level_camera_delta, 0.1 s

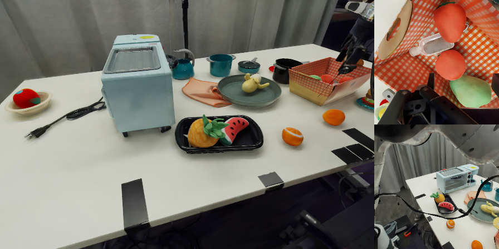R 575 275 689, -4 98 19, -39 16 -91, 76. Camera 388, -2 62 79, 100 3 0

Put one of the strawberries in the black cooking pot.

R499499506503499500499
